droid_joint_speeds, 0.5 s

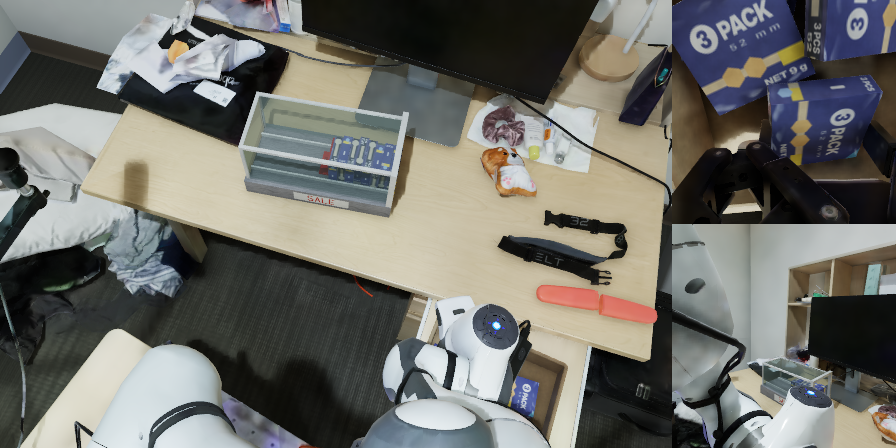R joints -88 56 35 -124 -72 154 -75, 353 -309 -36, 1 7 -100, -99 16 0, 68. Camera 49 -212 1122, 39 17 -90, 40 -92 0

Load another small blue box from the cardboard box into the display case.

[-0.20, -0.20, 0.22, -0.15, 0.20, -0.11, -0.16, 0.23]
